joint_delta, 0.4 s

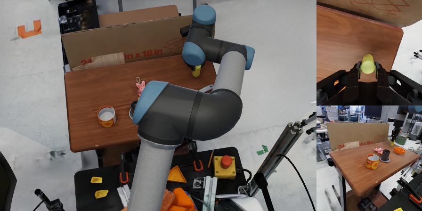R joints -204 -43 72 -119 -90 -40, 742 -182 64, 0 0 -100, 28 -96 0, 27. Camera -124 81 1364, 48 -6 -88, -13 -99 0

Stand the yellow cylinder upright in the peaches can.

R503479500521500503484
